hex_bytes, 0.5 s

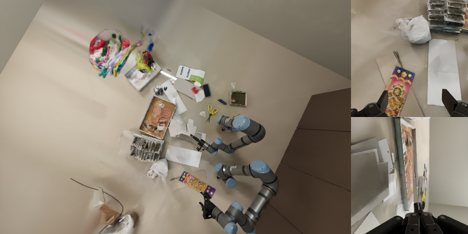R 183 1279 -158, -78 27 57, -22 -96 16, 2. L 221 1011 -676, -48 88 7, 13 -1 99, 88. Camera 1434, 0 100 4, 100 0 0

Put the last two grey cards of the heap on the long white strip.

81C53248C7F48DB7CEFF6800800800800800800000
